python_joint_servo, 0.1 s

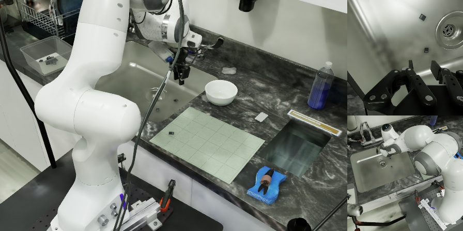R joints 14 34 1 -108 -3 143 44, 617 160 -14, 1 -2 -100, 45 89 -2, 41. Camera -439 -544 830, 64 44 -63, 57 -82 1
arm.servo_j([0.251, 0.592, 0.010, -1.885, -0.059, 2.493, 0.763])
arm.gripper.move(0.041)

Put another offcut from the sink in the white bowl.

arm.servo_j([0.304, 0.836, -0.003, -1.688, -0.078, 2.549, 0.823])
arm.gripper.move(0.040)
